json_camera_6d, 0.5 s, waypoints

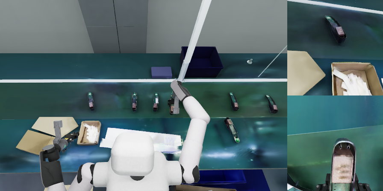R 238 83 1370, -1 52 85, -100 -9 4, 39. L -485 269 1183, 14 -20 97, 98 -8 -16, 26. Camera 1258, 2 -55 -83
{"right": {"position": [0.238, 0.083, 1.370], "rotation": [-0.096, 0.849, -0.519, -0.995, -0.086, 0.044], "gripper": 0.039}, "left": {"position": [-0.485, 0.269, 1.183], "rotation": [-0.113, -0.976, -0.187, 0.984, -0.084, -0.158], "gripper": 0.026}}

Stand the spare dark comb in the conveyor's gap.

{"right": {"position": [0.237, 0.092, 1.400], "rotation": [0.021, 0.852, -0.523, -1.000, 0.011, -0.022], "gripper": 0.000}, "left": {"position": [-0.485, 0.269, 1.183], "rotation": [-0.113, -0.976, -0.187, 0.984, -0.084, -0.157], "gripper": 0.026}}
